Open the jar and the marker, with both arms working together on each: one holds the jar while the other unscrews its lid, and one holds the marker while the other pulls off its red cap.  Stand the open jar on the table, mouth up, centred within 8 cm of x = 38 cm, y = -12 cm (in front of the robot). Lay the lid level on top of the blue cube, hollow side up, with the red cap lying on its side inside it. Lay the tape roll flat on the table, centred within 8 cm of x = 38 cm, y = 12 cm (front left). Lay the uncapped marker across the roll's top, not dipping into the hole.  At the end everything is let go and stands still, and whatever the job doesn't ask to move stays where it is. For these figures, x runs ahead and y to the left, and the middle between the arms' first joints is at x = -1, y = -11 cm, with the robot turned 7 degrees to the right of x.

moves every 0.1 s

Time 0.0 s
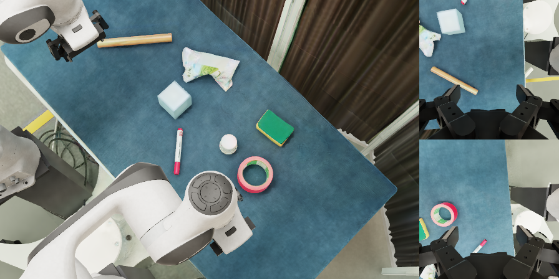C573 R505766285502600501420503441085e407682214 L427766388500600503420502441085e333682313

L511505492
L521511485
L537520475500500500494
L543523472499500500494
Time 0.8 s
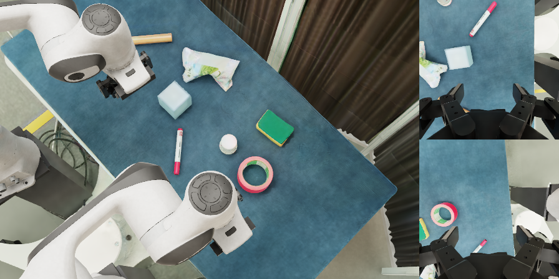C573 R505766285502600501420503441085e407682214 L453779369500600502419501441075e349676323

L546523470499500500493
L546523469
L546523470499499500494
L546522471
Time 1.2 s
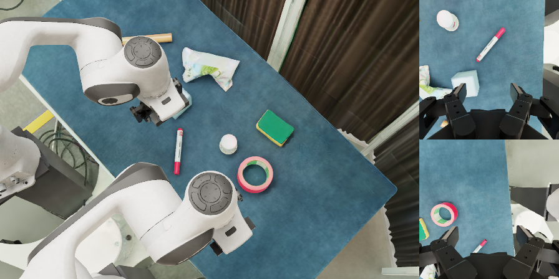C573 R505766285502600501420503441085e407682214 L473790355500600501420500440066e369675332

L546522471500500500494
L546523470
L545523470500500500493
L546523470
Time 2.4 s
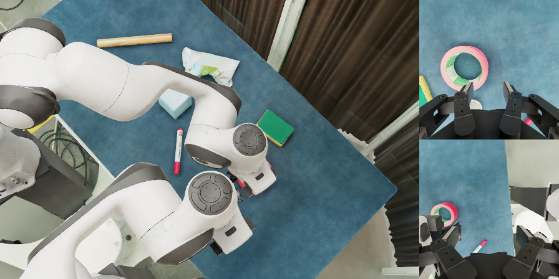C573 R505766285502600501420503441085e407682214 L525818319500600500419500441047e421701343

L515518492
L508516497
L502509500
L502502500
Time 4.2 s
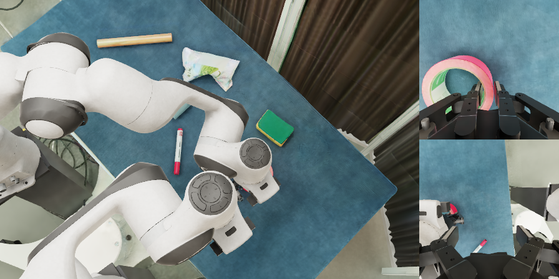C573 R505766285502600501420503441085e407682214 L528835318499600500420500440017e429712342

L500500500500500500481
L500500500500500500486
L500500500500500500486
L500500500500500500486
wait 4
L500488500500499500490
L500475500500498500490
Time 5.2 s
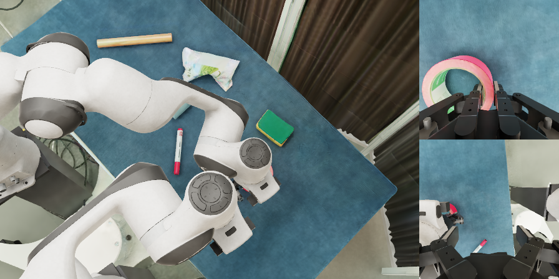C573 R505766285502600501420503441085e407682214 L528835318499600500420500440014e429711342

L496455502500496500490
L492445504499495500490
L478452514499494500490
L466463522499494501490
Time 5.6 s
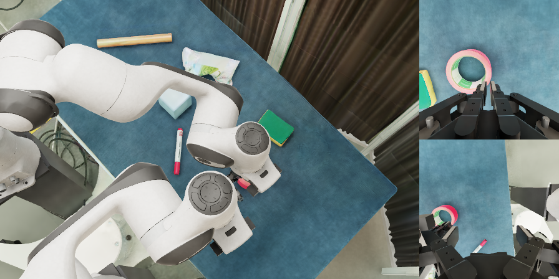C573 R505766285502600501420503441085e407682214 L525814320500600500425500434008e420699341

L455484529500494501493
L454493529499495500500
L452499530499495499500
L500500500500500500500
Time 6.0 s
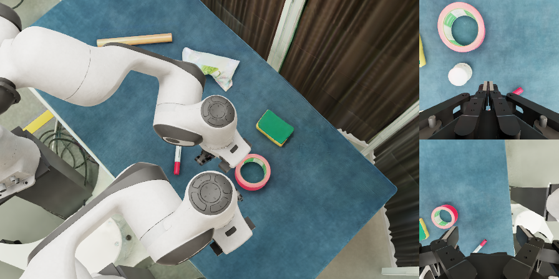C573 R505766285502600501420503441085e407682214 L506810334499600500431500428001e405687343

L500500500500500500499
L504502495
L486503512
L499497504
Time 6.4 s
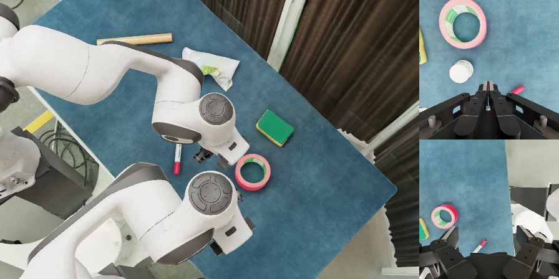C573 R505766285502600501420503441085e407682214 L506810335499600500431499427001e404687343

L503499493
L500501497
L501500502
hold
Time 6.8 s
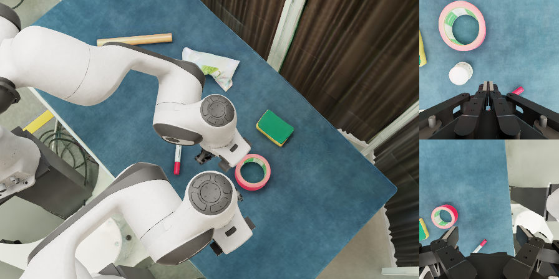C573 R505766285502600501420503441085e407682214 L506810333499600500431499428001e405687343

L500500497
hold
hold
hold
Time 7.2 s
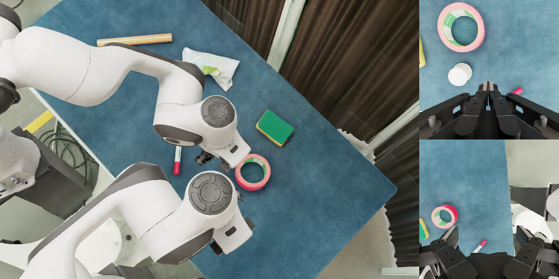C573 R505766285502600501420503441085e407682214 L506810333499600500431499428001e405688343

L509500495500500500514
L517500489500500500508
L532501479500500499526
L539503475500500499517
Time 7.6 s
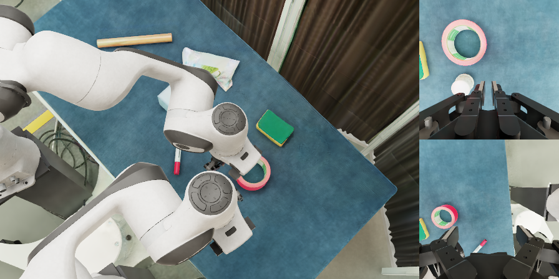C573 R505766285502600501420503441085e407682214 L515810327500600499431499428016e411692343

L539508476501500499533
L533513481501500500525
L522519488501500500517
L514522493500500500509
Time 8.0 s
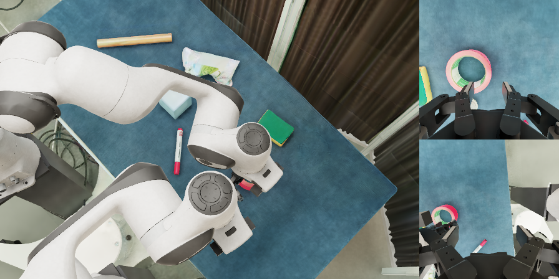C573 R505766285502600501420503441085e407682214 L526815319500600499431500428044e420700341

L506520499
L503515500
L501506500
hold
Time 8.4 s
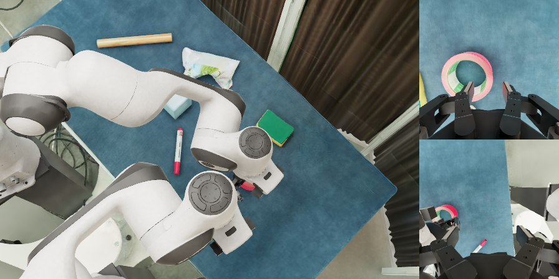C573 R505766285502600501420503441085e407682214 L527822319500600499431499428045e424704341

hold
hold
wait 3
L500510500
L501520499
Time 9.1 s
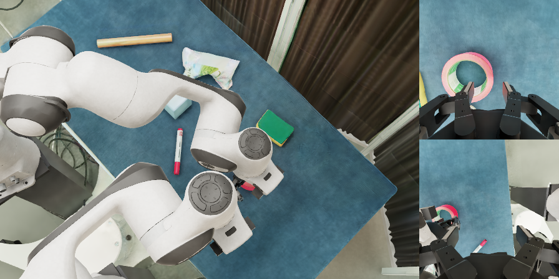C573 R505766285502600501420503441085e407682214 L527823319500600500431500428045e424705341

L501528498500500500495
L502528498501500500495
L502519500501500500493
L502515500
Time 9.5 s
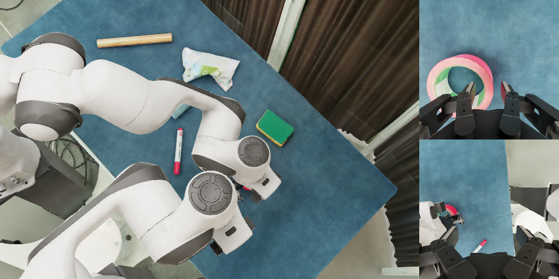C573 R505766285502600501420503441085e407682214 L527833318500600501431500428039e428709340

L502508500499500500460
L501503500500500500462
L501500499500500500464
L500499500500500500473
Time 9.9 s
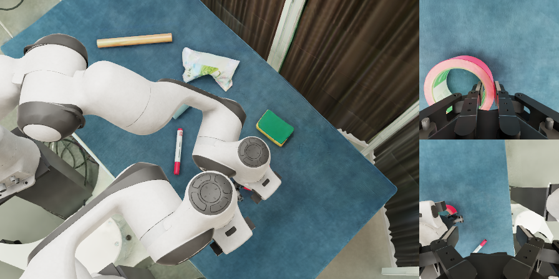C573 R505766285502600501420503441085e407682214 L528835318500600500431500428016e428710340

L500500501500500500482
L500500501500500500485
L500500500500500500485
L500500500500500500485
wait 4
L500488500
L499475500500499500490
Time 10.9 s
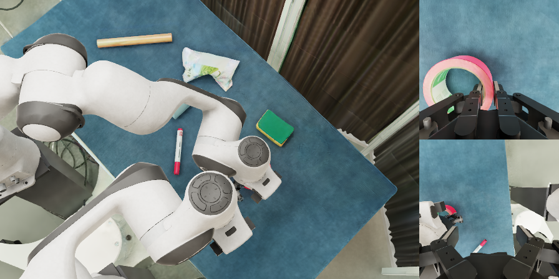C573 R505766285502600501420503441085e407682214 L528834319500600501431501428015e428710340

L495455502500497500490
L491446504499496500490
L478453513499496500490
L467464521499496501490
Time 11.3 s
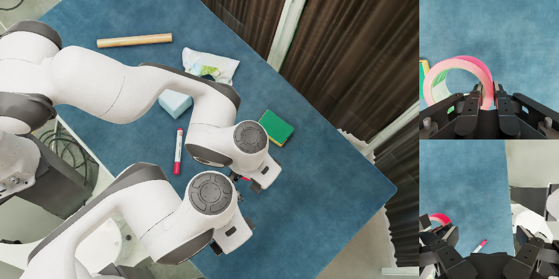C573 R505766285502600501420503441085e407682214 L523813322500600501435501424015e417697340

L455483529500496501490
L454491530500496499490
L452499529499496499490
L452500530499497499490
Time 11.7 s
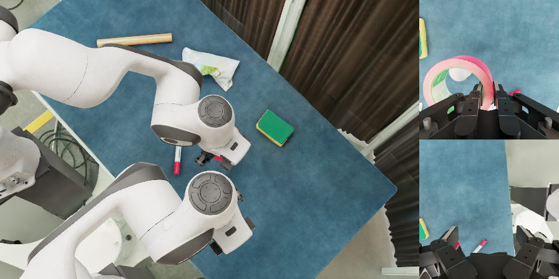C573 R505766285502600501420503441085e407682214 L503810335499600501440500420015e402686342

L454498532499497499490
L454498531500497499490
R502508510500498500500 L453499530500497499490
R504517520500496500500 L454499530500497499490
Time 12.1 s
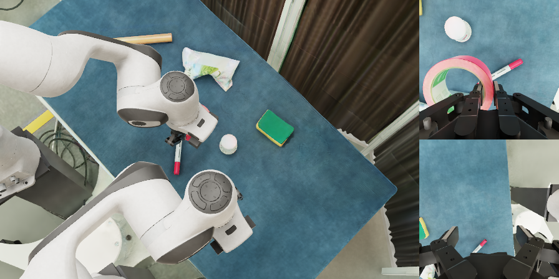C573 R505767286503600501421503439085e410681216 L484810349500600501443501417015e388679341

R508530536500493501500 L454498531499497499490
R510536543500491501500 L454498532499497499490
R511537546500490501500 L454498531500497499490
R511536545500491500500 L454499530500497499490
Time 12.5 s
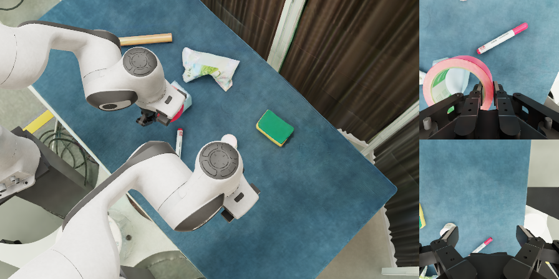C573 R508782303502600501429502429085e425675228 L464809362500600500447500415015e374675337

R511535544500491500500 L454498531500496499490
R511535545500491500500 L455498532500496499490
R510536546500491501500 L454499532500497499490
R511536545500491501500 L455499531500497499490
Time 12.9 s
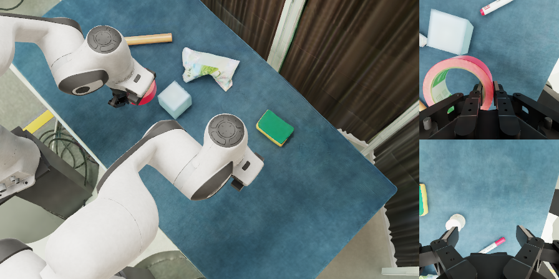C573 R512797321501600501440501420085e443675245 L445809375500600500452500412015e363674334

R511536545500490501500 L457509530500497499490
R512536545500490500500 L459518529500496500490
R510534541500491500500 L472533521500496500490
R510533537499492500500 L483540515500497499490
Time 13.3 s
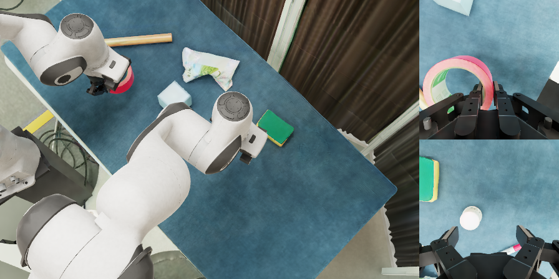C573 R515812338500600501451500413085e457681261 L430818385500600500457500410015e363674337

R508528529499494500500 L496539506500498499490
R507525524500494500500 L500534503500498499490
R504520514500496500500 L503522502
R503517507500497500500 L503518501501498500490
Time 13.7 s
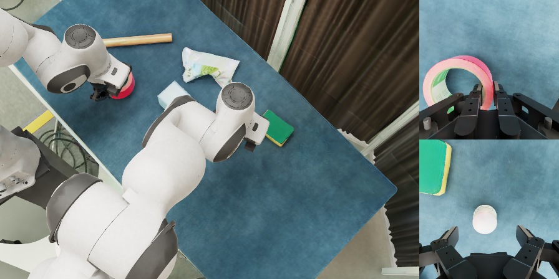C573 R517822346500600500458500409085e465687270 L429831386500600500459500409015e376676347

R502509502 L502509500
R501503502 L502502501
L501498501
hold
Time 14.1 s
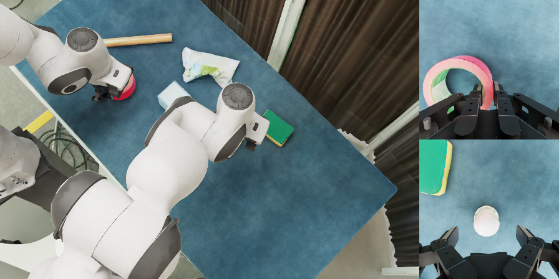C573 R518823347500600500459500409085e466688271 L429832386500600501460500408015e378677349

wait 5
R499507500500500500494 L500502500
R499514501500500500494 L500503500
R499521502500500500488 L501504501
R500522502501500500493 L501505501
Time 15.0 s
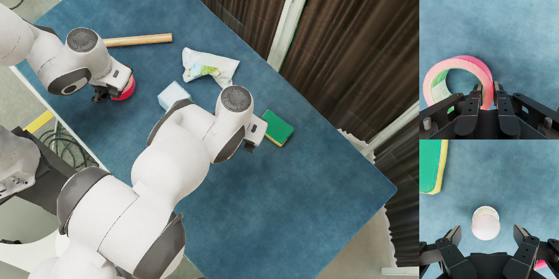C573 R517829347499600500459499409074e468690273 L429833386500600500460500408015e378677349

R502516502500500500491 L501504501
R502512501 L501503501
R502507501500500499460 L501502501500501499523
R501503501501500499460 L501502501500501499523
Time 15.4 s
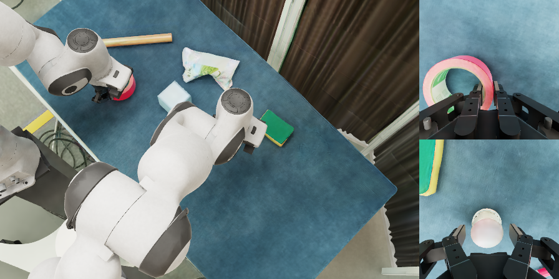C573 R517833347500600500459500409061e469692275 L429834386500600500460501408018e379677349

R500501500501500500460 L501502500500500500523
R500501499500500500460 L500502500500500500516
R500501499500500500460 L501501500500500500508
R500501500500500500460
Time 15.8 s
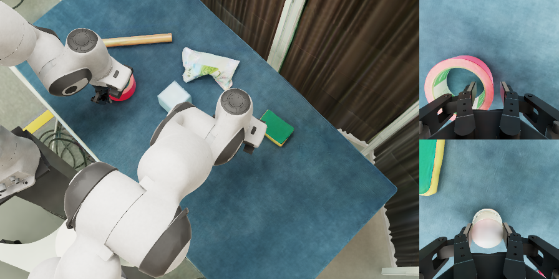C573 R517833347500600500459500409043e469692275 L429834386501600500460501408038e380677350

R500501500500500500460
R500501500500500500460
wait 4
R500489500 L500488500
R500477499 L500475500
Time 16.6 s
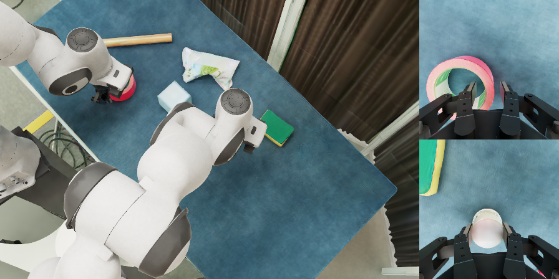C573 R517832347500600500459500409043e469692275 L430833386501600500460501408038e379677349

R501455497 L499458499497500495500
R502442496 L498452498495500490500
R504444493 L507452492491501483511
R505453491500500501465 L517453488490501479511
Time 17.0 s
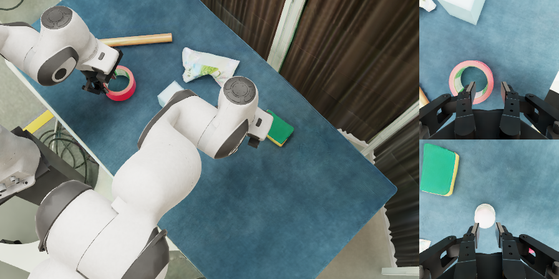C573 R519810345500600500459500409022e461683265 L432812386518598493460501408044e357674336

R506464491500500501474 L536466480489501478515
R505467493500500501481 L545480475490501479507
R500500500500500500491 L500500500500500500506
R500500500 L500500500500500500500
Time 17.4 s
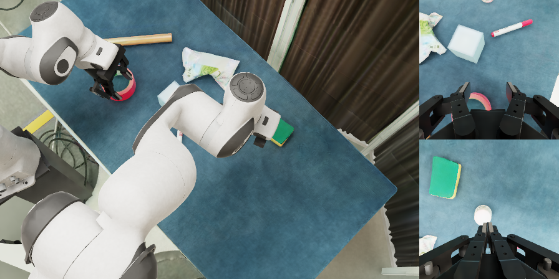C573 R521801343500600500459500409001e457681261 L444806379537592484459501409055e349675338

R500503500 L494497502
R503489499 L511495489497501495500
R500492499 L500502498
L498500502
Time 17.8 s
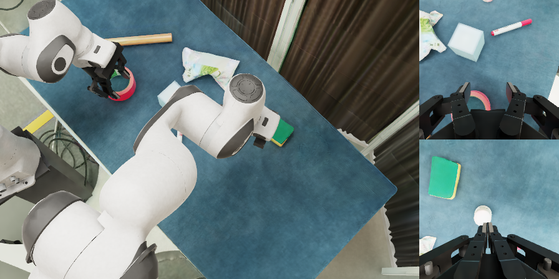C573 R521802343500600500459500409001e458681261 L442805380537592484460500408055e348675337

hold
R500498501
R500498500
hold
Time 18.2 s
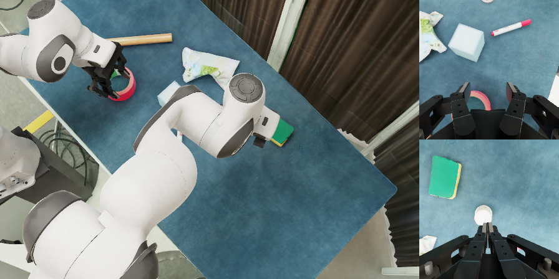C573 R521802343500600501459501409001e458681261 L443805380537592484460500408055e348675337

hold
hold
hold
hold
R496504506500500500540
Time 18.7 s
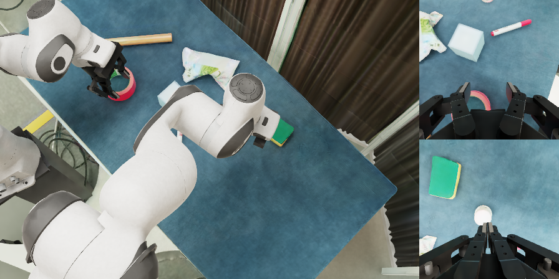C573 R521802343500600500459500409001e458681261 L442805380537592484460500408055e348675337

R491508513500500500540
R492524513500500500540
R497537508500500500540
R502539502500500500540
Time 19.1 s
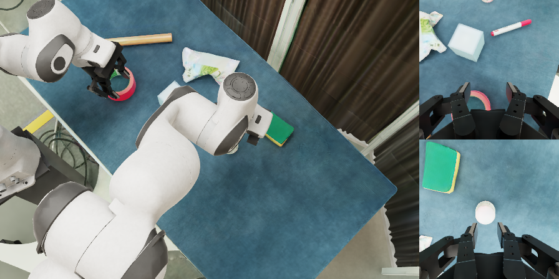C573 R518810347499600500459500409031e461683266 L442805380537592484460500408055e347675337

R502532501500500500540
R501519502500500500540
R501516501500500500536
R502509501500500499527
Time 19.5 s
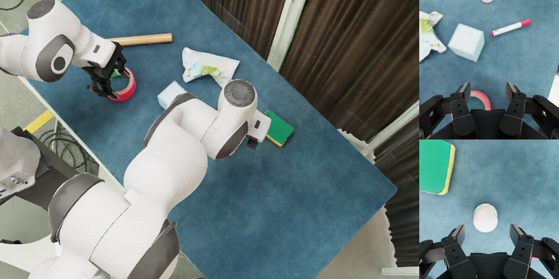C573 R518821347499600500459499409072e465687270 L442805380537592484460500408055e347675337

R501503501500500499518
R500499501500500499509
hold
hold
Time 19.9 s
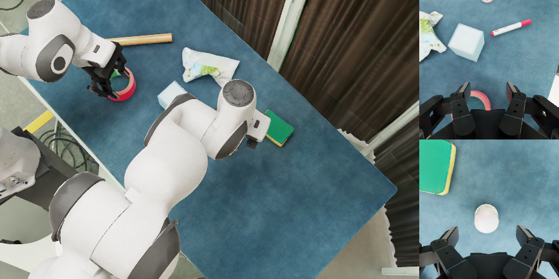C573 R518821347500600500459500409085e465687270 L442805380537592484460500408055e347675337

hold
hold
hold
hold
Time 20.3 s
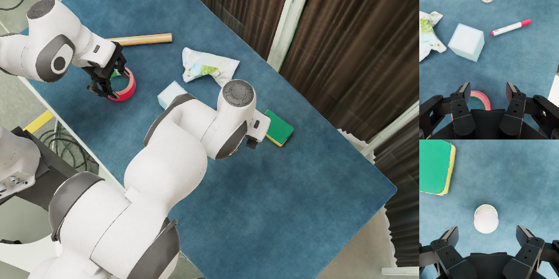C573 R518821347500600499459499409085e465687271 L442805380537592484460500408055e347675337

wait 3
R500508500500500500494
R500515500500500500494
R501522501500500500488
R501522501500500500493
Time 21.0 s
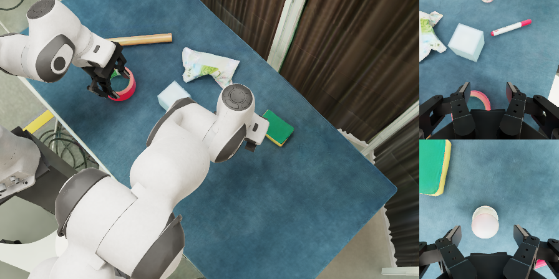C573 R518826347500600499459499409077e467689272 L442805380537592484460500408055e347675337

R502516501500500500491
R501512502
R501506502500500500460
R501503502500500500460
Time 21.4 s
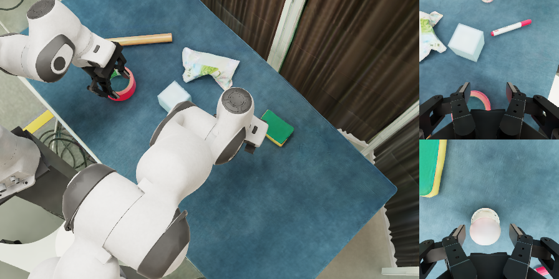C573 R518831347500600500459500409061e469691275 L442805380537592484460500408055e347675337

R501500501500500500460
R501501501500500500460
R501501501500500500460
R500501500500500500460
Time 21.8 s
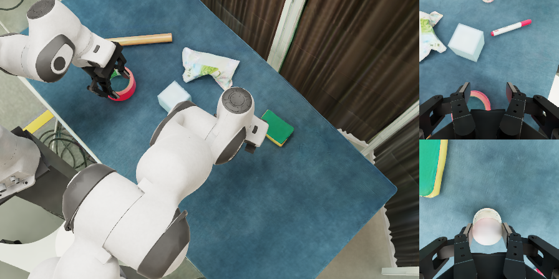C573 R518831347500600500459500409043e469691275 L442805380537592484460500408055e347675337

R500501500500500500460
R500501501500500500460
R501501500
R501501500
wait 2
R500491501 L512499495498501495500
R500481501 L524498491495502490500
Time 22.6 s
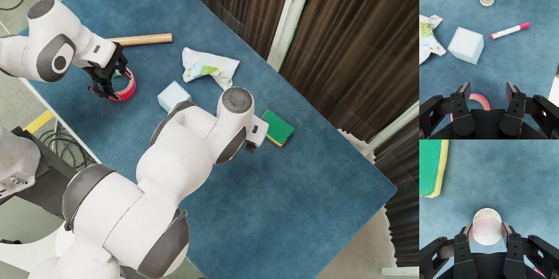C573 R519830347500600500459500409043e468690274 L445804378541589481459499409055e349675339

R495462502500499501490 L541497486491503483512
R489449502 L548497486489503480512
R480448505500498501490 L554495484488503477518
R474455506 L553496485489503477510
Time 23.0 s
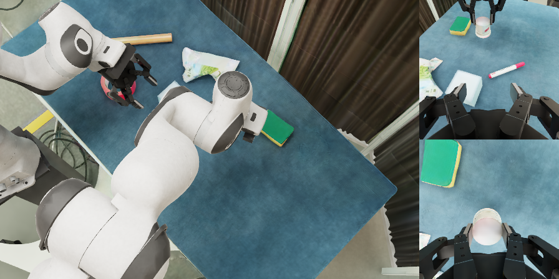C573 R514811350500600500461500408043e461684267 L464801371563570465454497411071e360675347

R471465508 L551498485489503477515
R473468507500499500490 L550500484489503478508
R478473505 L546503483490503479509
R480477504 L544506483490502480500
